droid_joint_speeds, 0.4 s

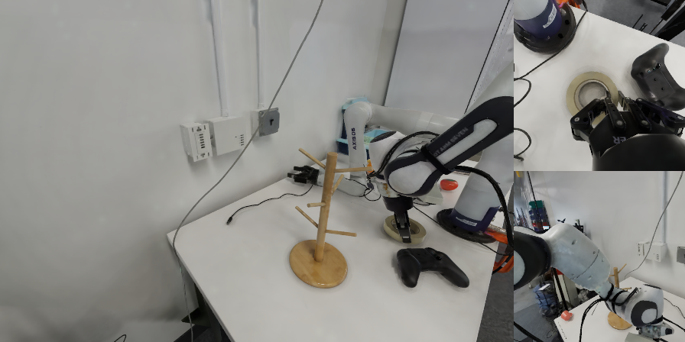R joints -15 50 -1 -97 -17 128 -26, 542 -208 25, -35 -16 -92, -40 92 0, 22. Camera 442 469 525, 70 -55 -44, -63 -78 -3

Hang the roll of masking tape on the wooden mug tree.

[0.03, -0.79, 0.02, -0.94, -0.16, 0.63, 0.10, 1.00]
